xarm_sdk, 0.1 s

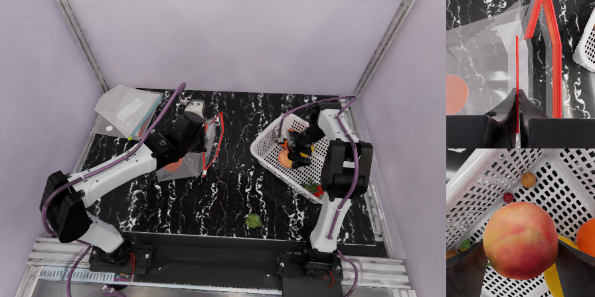R 365 -258 96, -8 52 -85, 99 15 0, 74. L 337 61 220, 78 -23 -58, -17 -97 16, 2. Camera -188 -42 967, 55 4 -83, 6 -100 0
right.set_servo_cartesian([364.8, -258.2, 96.5, -180.0, -32.0, 98.4])
right.set_gripper_position(710)
left.set_servo_cartesian([337.3, 60.9, 219.8, 164.6, -53.1, 2.5])
left.set_gripper_position(15)

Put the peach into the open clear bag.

right.set_servo_cartesian([359.8, -242.3, 139.8, -179.9, -41.8, 94.7])
right.set_gripper_position(327)
left.set_servo_cartesian([337.5, 60.7, 220.3, 164.6, -53.1, 2.5])
left.set_gripper_position(0)
